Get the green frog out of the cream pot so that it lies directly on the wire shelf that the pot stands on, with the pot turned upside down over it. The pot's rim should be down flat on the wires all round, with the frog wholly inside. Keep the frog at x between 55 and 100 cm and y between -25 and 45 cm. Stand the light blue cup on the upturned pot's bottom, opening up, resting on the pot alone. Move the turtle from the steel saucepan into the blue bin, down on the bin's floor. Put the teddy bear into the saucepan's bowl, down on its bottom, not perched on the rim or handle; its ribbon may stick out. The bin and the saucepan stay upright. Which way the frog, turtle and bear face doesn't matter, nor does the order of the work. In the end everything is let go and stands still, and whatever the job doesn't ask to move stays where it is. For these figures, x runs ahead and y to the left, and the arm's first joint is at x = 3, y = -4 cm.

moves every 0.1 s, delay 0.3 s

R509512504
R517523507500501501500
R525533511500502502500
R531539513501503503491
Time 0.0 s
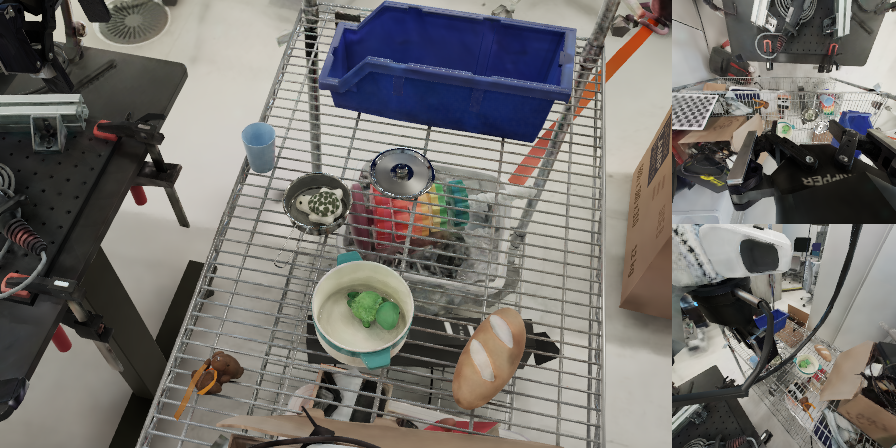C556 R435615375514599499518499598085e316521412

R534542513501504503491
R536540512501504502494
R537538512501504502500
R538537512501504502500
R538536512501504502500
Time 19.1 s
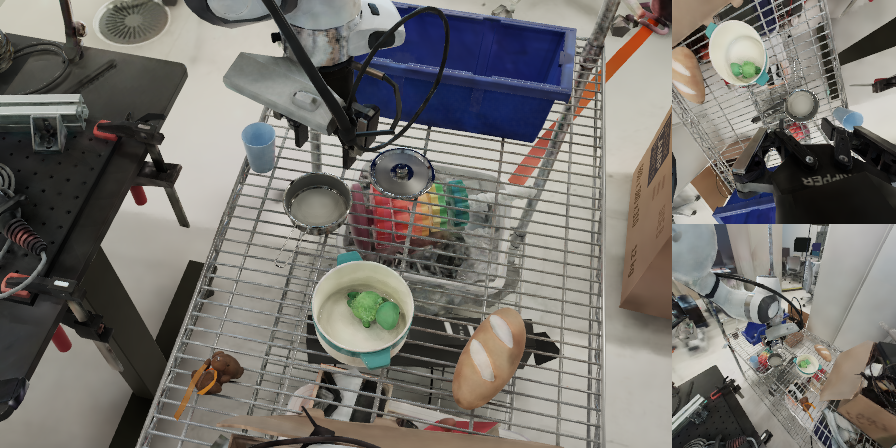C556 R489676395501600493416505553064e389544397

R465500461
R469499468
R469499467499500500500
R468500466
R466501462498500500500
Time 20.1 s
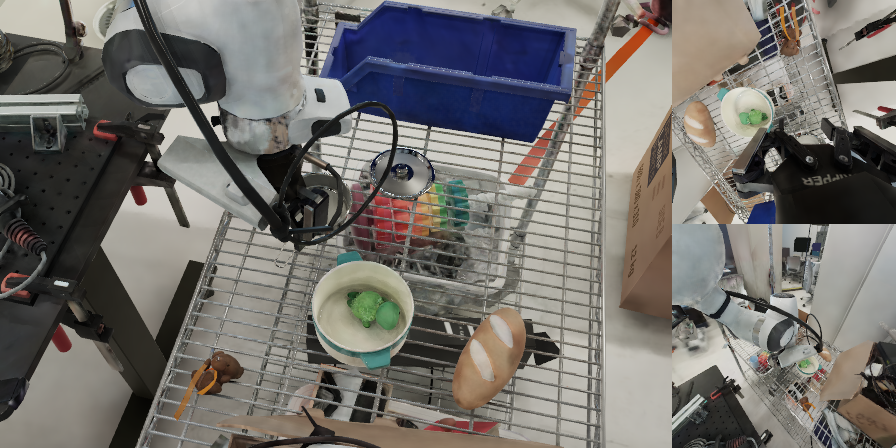C556 R475681369501599490418507557064e384541389

R470499469
R469500468499499500500
R468500465499500500500
R471499471
R473499475
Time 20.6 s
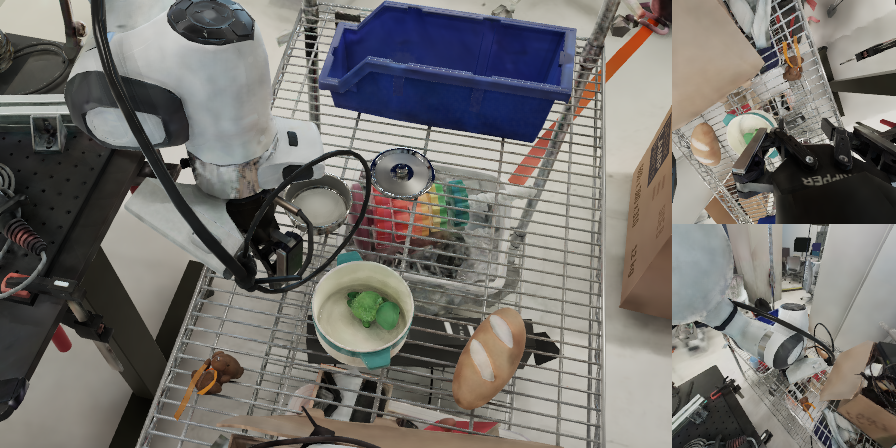C556 R468684356501599489420508559064e382541386

R476499480499499500500
R478499482
R479499485
R481499487
R483499490
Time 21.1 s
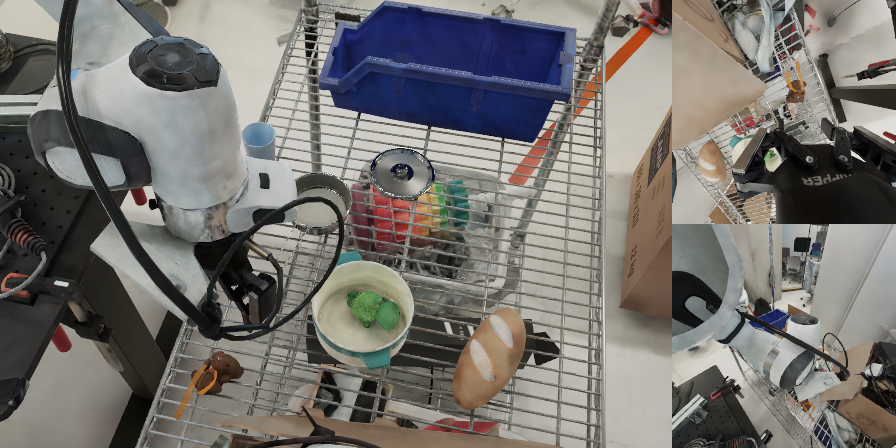C556 R462685345501599487421509560064e381541382

R484499491
R485499492500499500500
R485499493
R485500493
R486500495
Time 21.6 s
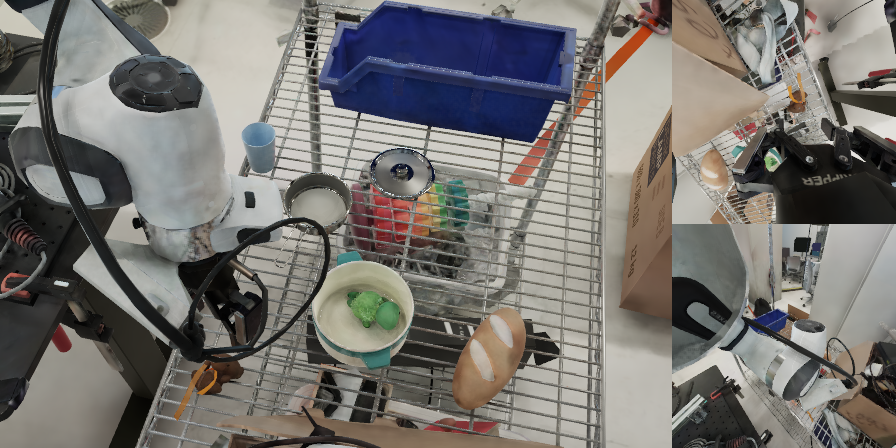C556 R459686340501599487421509561064e380541381

R488499497
R489499499
R490499500
R490499500
R490499500
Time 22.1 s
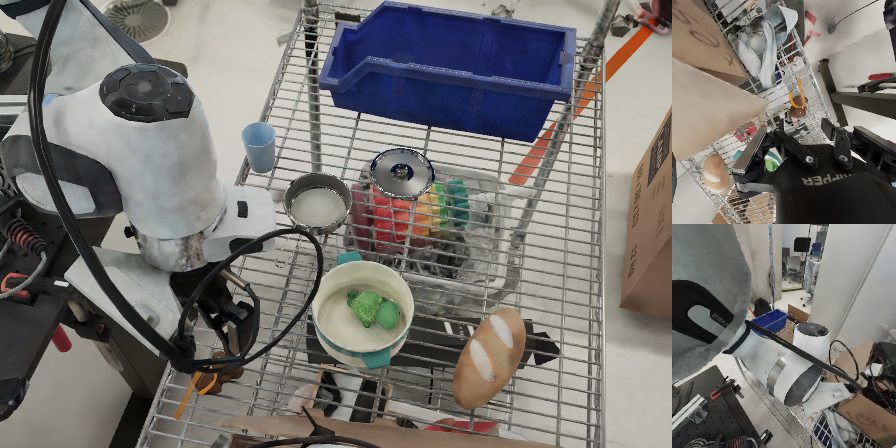C556 R457686337501599486421509561064e379541380

R491499500
R493497501
R495496501
R497495502
R499496501
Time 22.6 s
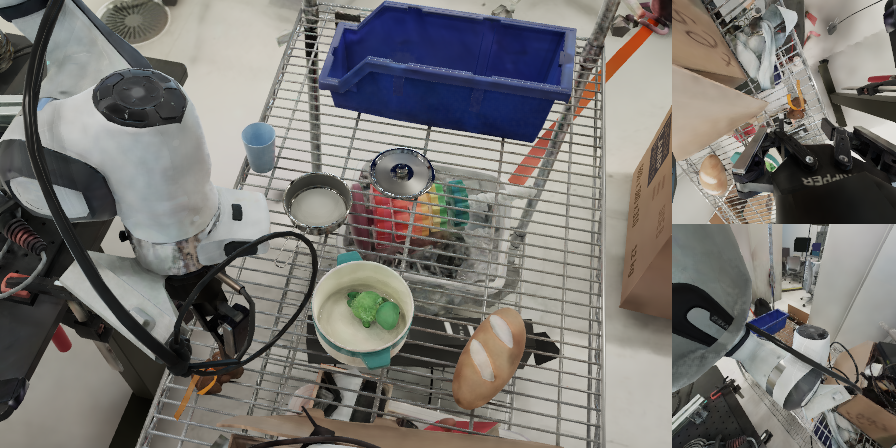C556 R456687337501599487421509560064e379541379

R500498501
hold
hold
hold
hold
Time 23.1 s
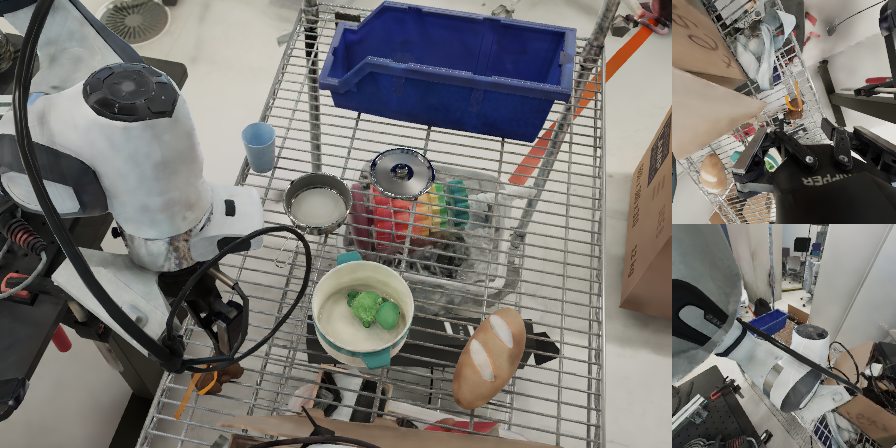C556 R455685337502599487420509560064e378540380

R503516498500502500500
R506530496500504500500
R507533495500505500500
R508539493499505500500
R511538492499504499500
R512536492
R511532492
R511526492
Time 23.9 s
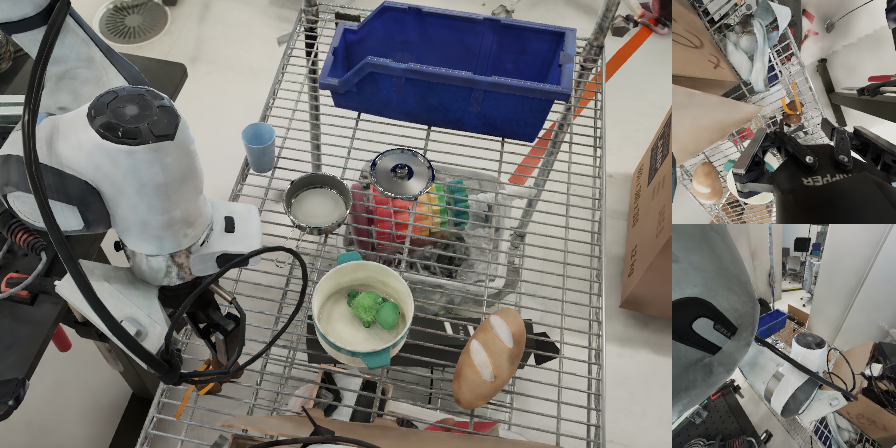C556 R454692337501599488422509562064e381543378

R510522493
R510518493
R510517494
R509516494
R509517494
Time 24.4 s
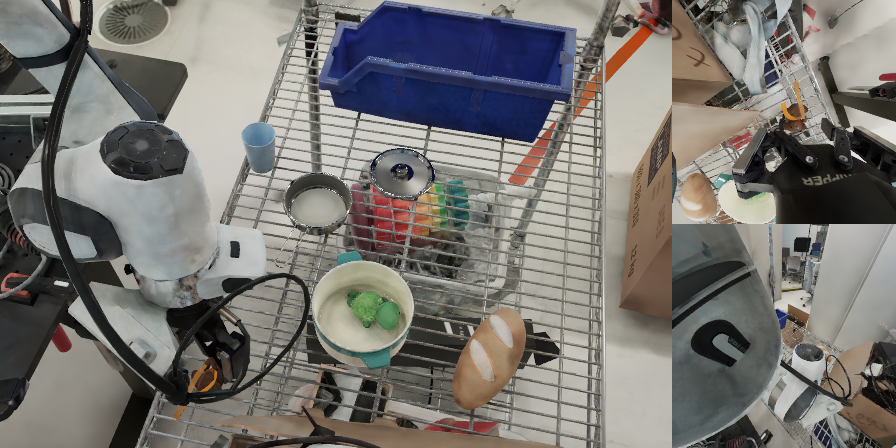C556 R454701336501599488422509562064e385549376

R508517494
R508515494
R508512495
R508509495
R508508496
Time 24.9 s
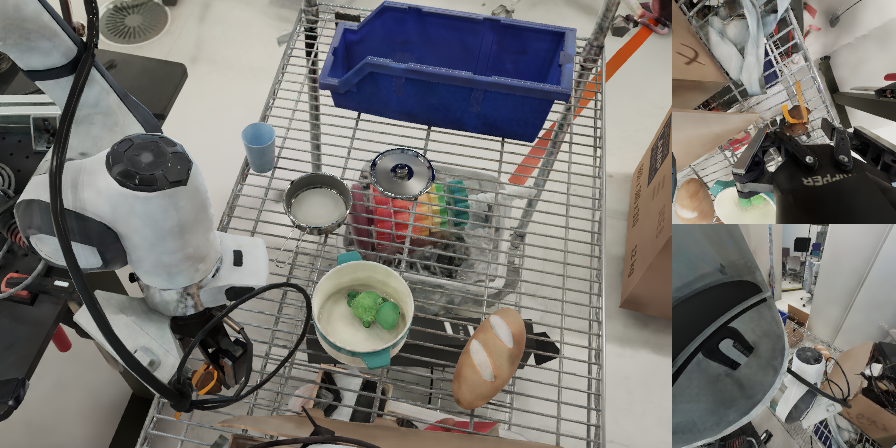C556 R454704335501599488422509562064e387551375

R508507496
R507507497
R505506498
R502504498
R501501498
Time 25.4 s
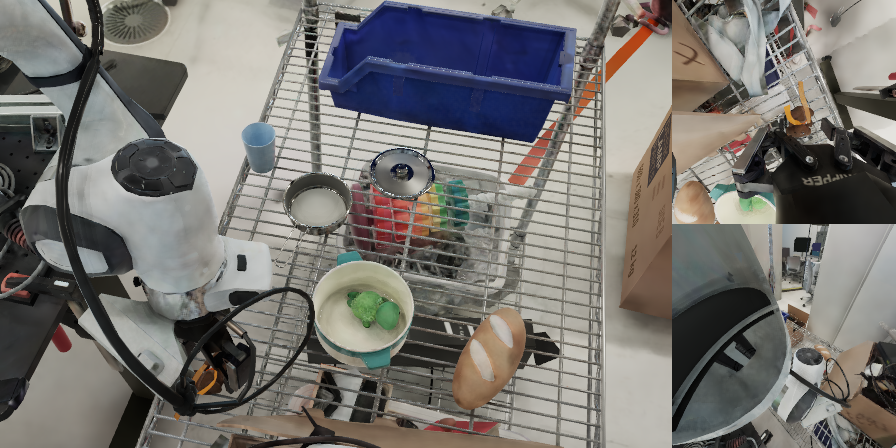C556 R456706335502599487423509563064e388553375

hold
R499498500
R499498501
R498498501
R498498501
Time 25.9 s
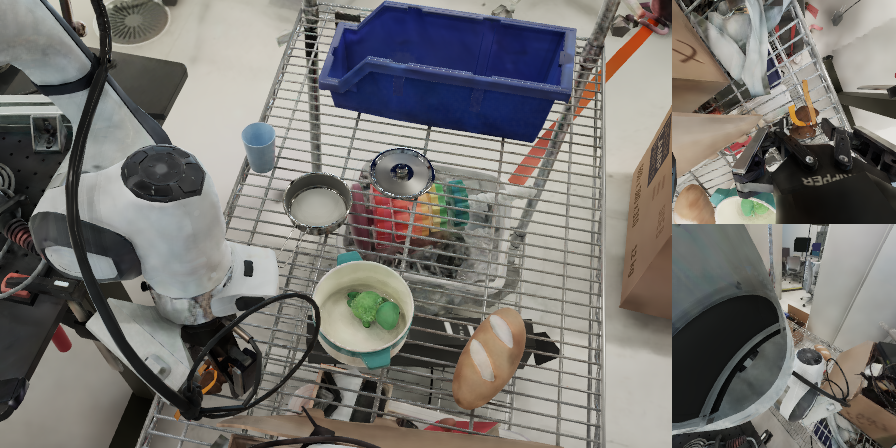C556 R457707334502599486423510564064e390555374

R498498501
R498498501
R498498501
R498498501
R498498501
R498498501
R498498501
R498498501
R498498501
R498498501
hold
R499499501500499500460
R500500500500499500460
R500501500500500500460
R501501500500500500460
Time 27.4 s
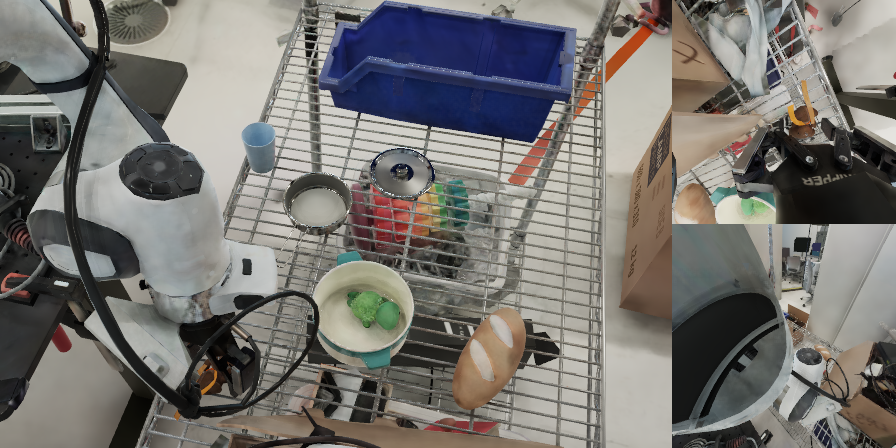C556 R456707334502599486423510564063e389554375

R501501500500500500460
R501502500500500500467
R500502500500500500468
R501502500500500500468
R501502500500500500468
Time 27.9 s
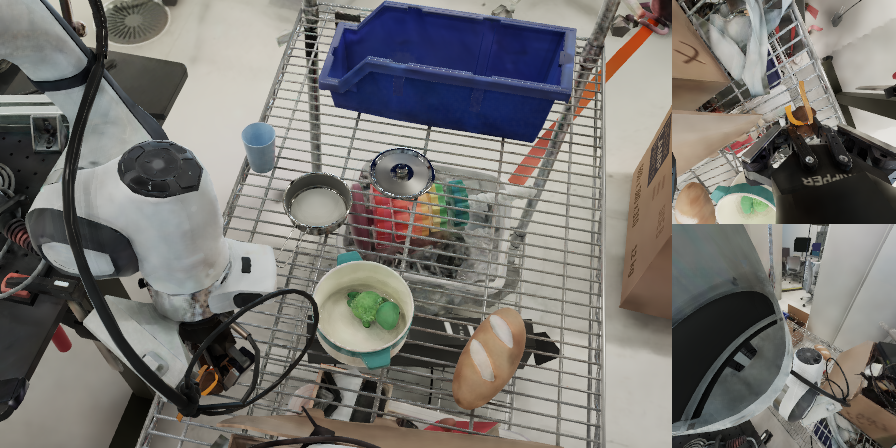C556 R456706334502599486423510563032e389554375

R501502500
R501502500
R501502500
R501502500
R501502500
R501502499
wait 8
R501494500
R501486500
R508475516500504500490
R515464533500509500490
R519461545501512501490
R518462552501513502490
R514466553501514503490
R505474537501511503490
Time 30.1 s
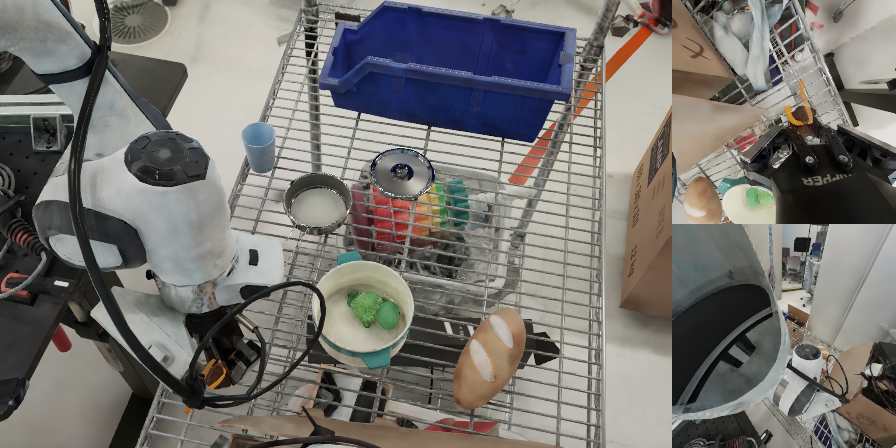C556 R460704337503599486426512566032e389553377

R504477534501512503490
R504477534501513503490
R508476538501514503490
R505478532501511503490
R507476534501511502490
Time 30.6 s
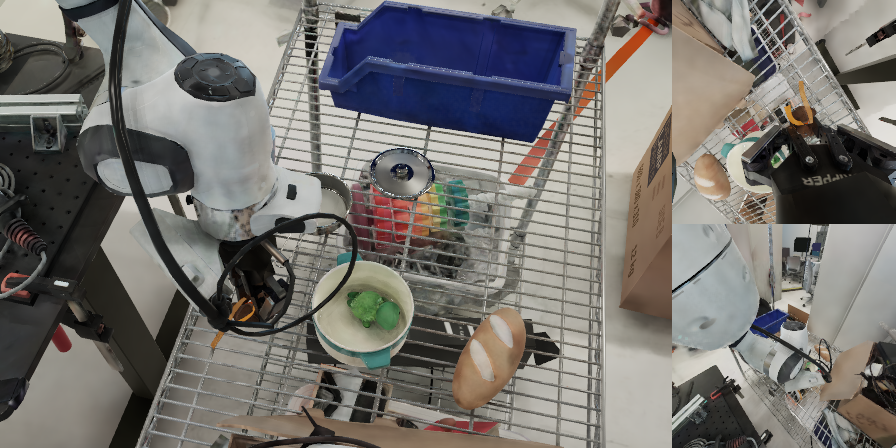C556 R468696353501599486435511575032e390548386

R508476536501512502490
R510474540500514503490
R506477533500511503490
R507476535501511503490
R507476536501512503490
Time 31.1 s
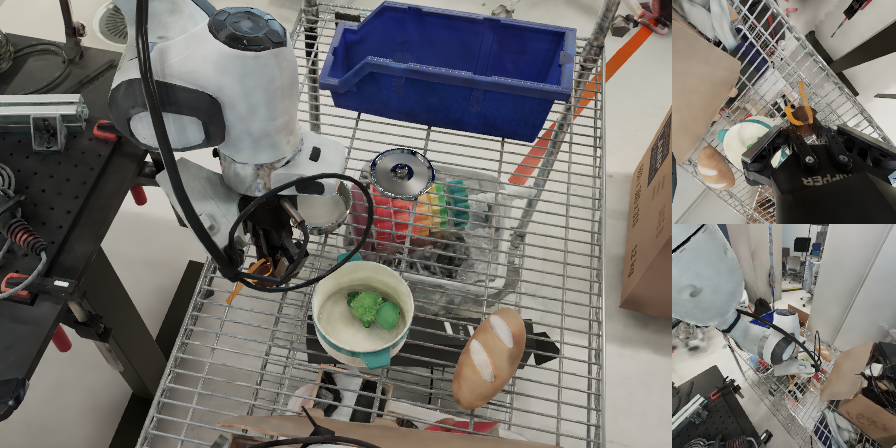C556 R474692365500599486445511583032e391547392

R509475540501514503490
R505478532501511503490
R506479536501511502490
R507481538501512502490
R510481543501513503490
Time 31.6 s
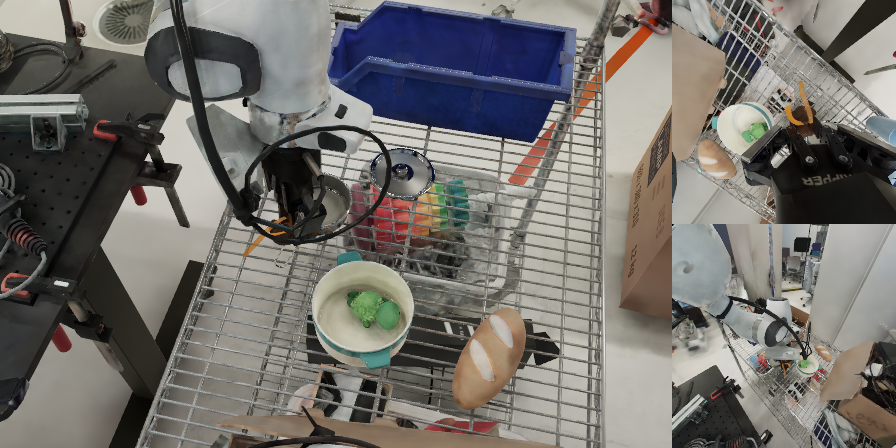C556 R480688377498599486456511589032e392547398

R506484534501510503490
R506500530501511503490
R504517526501513503490
R504528523502514503490
R502535517501512503490
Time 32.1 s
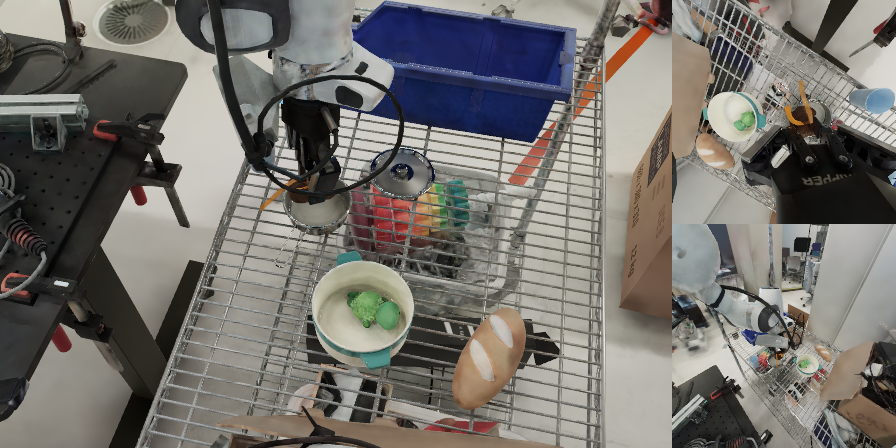C556 R485684390497599486466512593032e393547403

R502534511501509503490
R502529506501506502490
R503523503501505501490
R504517503501504500490
R503512503500504500490
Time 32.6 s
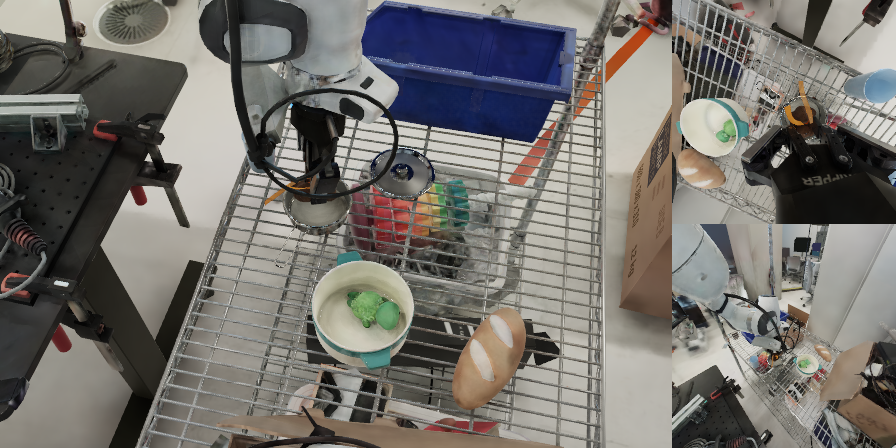C556 R485695396493599488477510597032e399554406

R503507504500503500490
R502505504
R502504504
R501504503
R501502503
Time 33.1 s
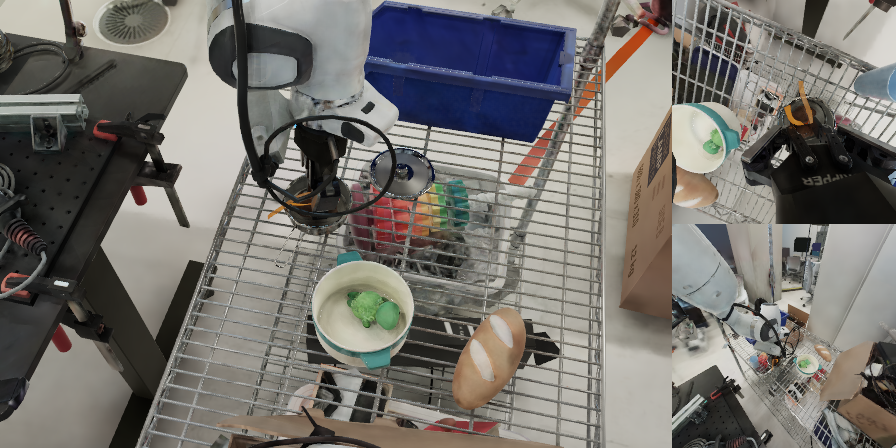C556 R486703396492599488480510597032e402560406

R501501503
R501500503
R501499504
R501499504
R501499504500502500515
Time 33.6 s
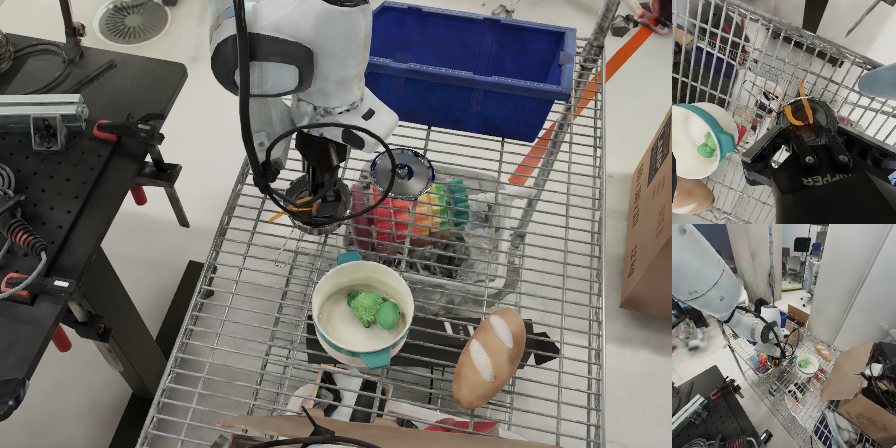C556 R486706396492599488480510597032e403561406

R500499503500502500515
R500499503500502500515
R500498503501502500508
R500498504
R500498503
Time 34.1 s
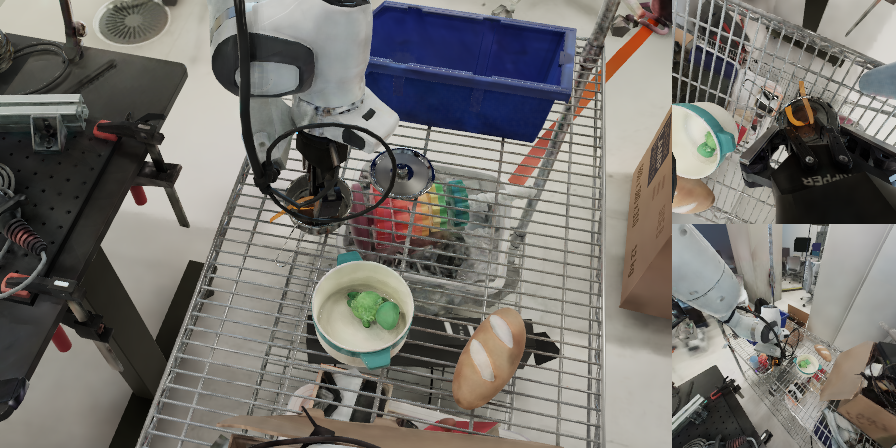C556 R486706396493599488480510597042e403562406

R500497501
R500498500
R499498499
R499498499
R499498499
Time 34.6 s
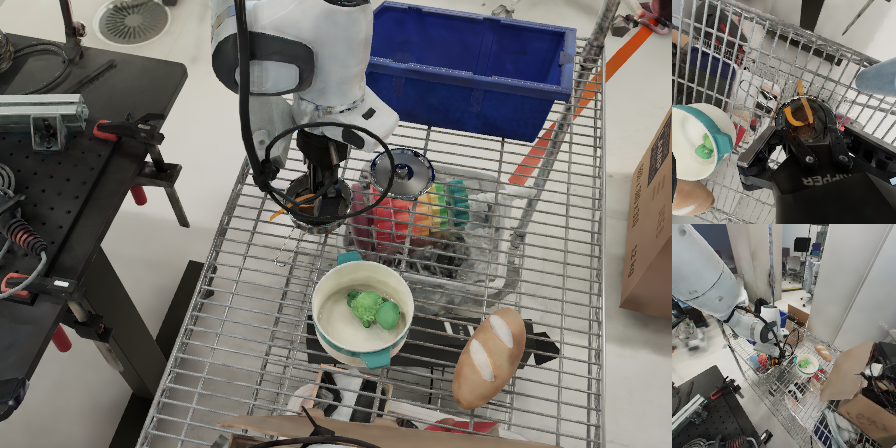C556 R486706397493599489482510598047e403562406

R499498500
R499498500
R499498500
R498498500
R498498500
R498498500
R498498500
R498498500
R498498500
R498499500
R498499500
R498500500
R498500500
R498500500
R498500500
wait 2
R499492500
R499484500
R500462499501503500500
R500442499503507499500
R503443487506511498500
R505451475507513497500
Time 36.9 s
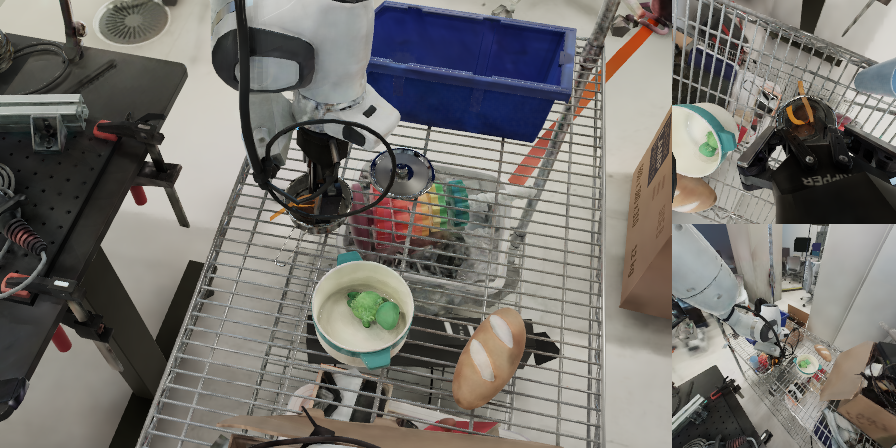C556 R486704397492599489482510598047e402560406

R507465465508514496500
R505483472506510497500
R507495471506510498506
R511501471506511498506
R516503465507513497500
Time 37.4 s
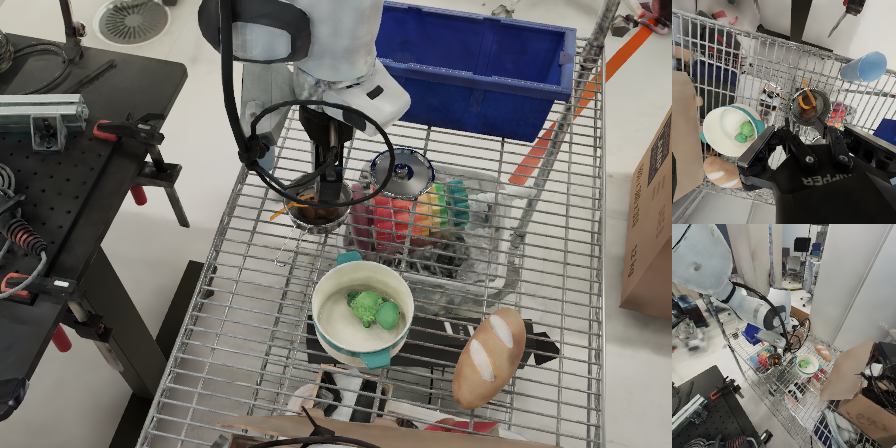C556 R489685389494600497496503600047e396551402

R518503470506510497500
R521505467506510497500
R523507465507511497500
R526508462507513497500
R524509467506511497500
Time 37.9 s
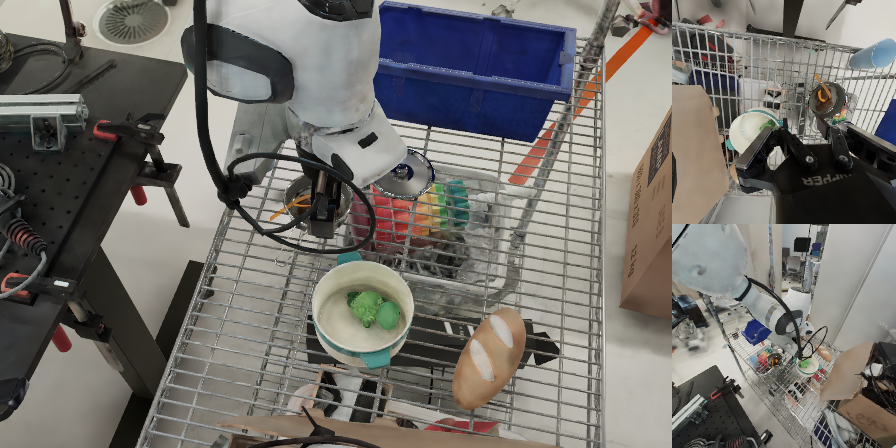C556 R490682376498600505510496599053e394550394

R523509470505509498500
R522510475505508498500
R521509479504507498500
R520509481504506498500
R518509483503505498500
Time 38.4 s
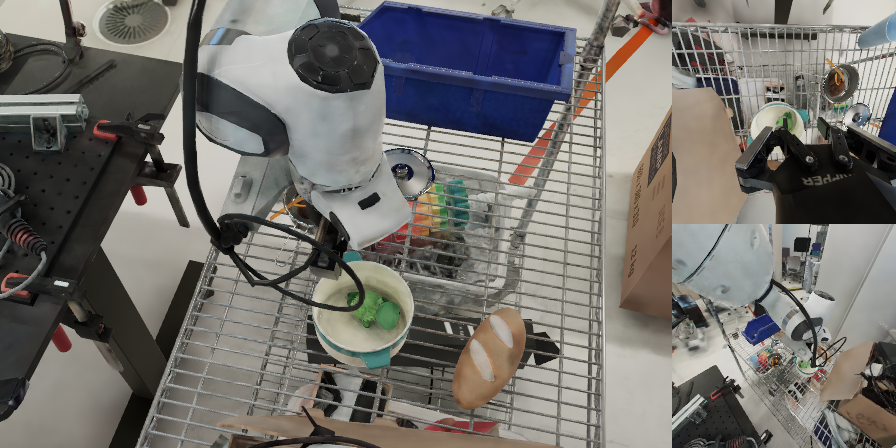C556 R494681364502599512524488596053e395554387

R516509485503505499500
R515509487502504499500
R514509488502504499500
R514509489502504499500
R514509489502504499500
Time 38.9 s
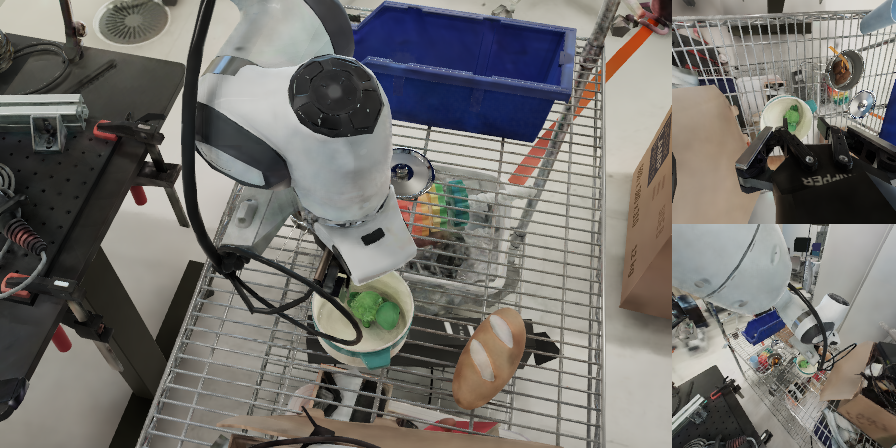C556 R497681357504599516530484594053e396557384

R513509490502503499500
R512509493
R510509495
R510509497
R509509497
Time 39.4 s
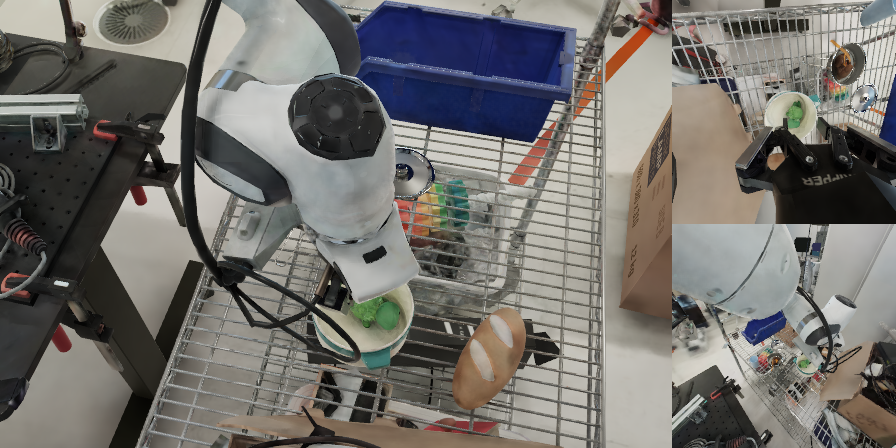C556 R498681354506598518533481593053e397559382

R509508497
R506506497
R504503498
hold
R500498500
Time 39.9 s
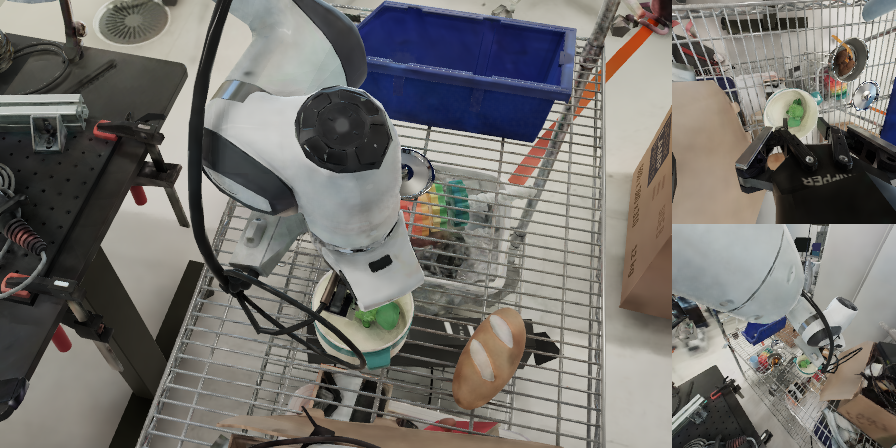C556 R500683354506598518533481592053e398561381

R499497501
R498498501
R498499501
R497499500
R497499500
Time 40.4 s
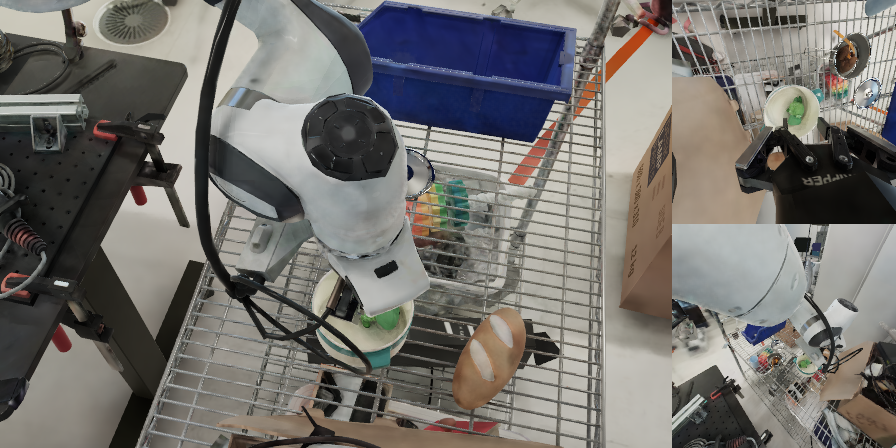C556 R501684353507598519534480592053e398563380

R497499500
R497499500
R497499500
R497499500
R497499500
R497499500
R497499500
R498498500
R499498500
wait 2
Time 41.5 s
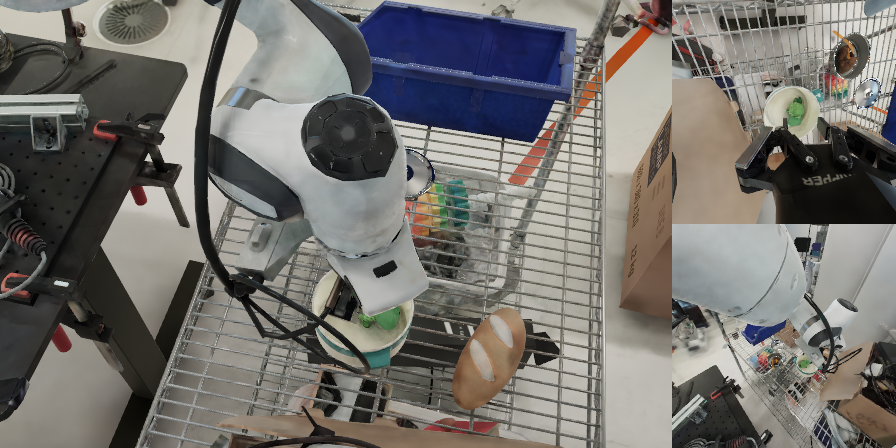C556 R501684354507598519534480592053e398563380

hold
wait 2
R502516501499501500500
R505530503499502500500
R507533503
R510539503
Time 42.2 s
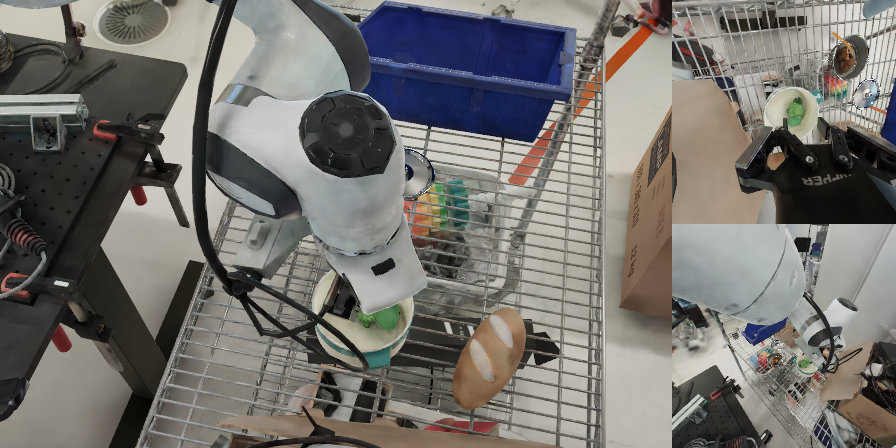C556 R501683354506598519534480592053e398563381

R513538503
R515535502
R516531501
R517525500499501497500
R517522499499501497500
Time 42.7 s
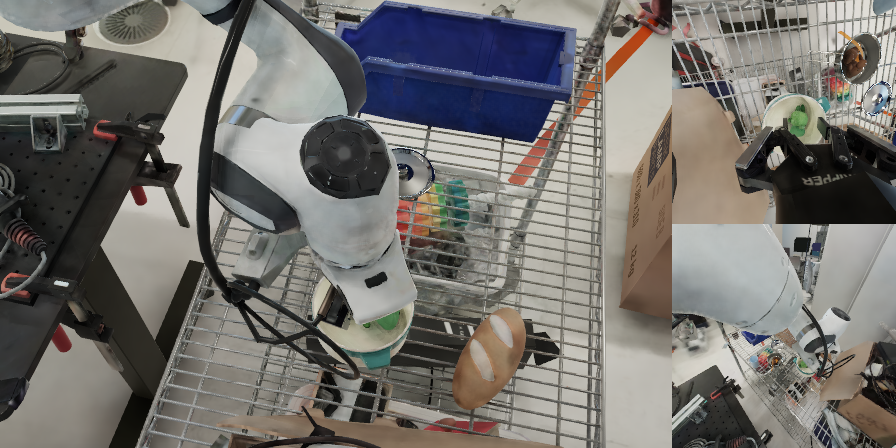C556 R499693356505598519536481591053e400566380

R517519499499501497500
R517518499499501497500
R516517500499501497500
R516517500499500497500
R516518500
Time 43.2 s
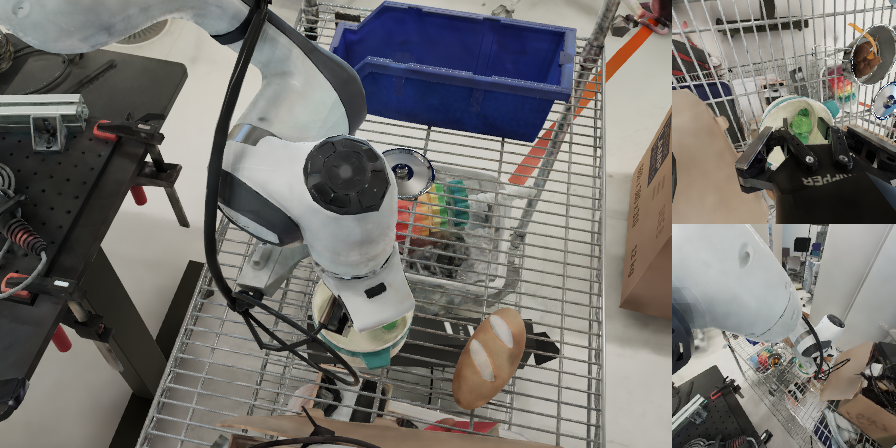C556 R499699356504598519536481591053e402570380

R516515500499500497500
R515513499499500497500
R515511498499500497500
R515509498499501497500
R514508498499501497500
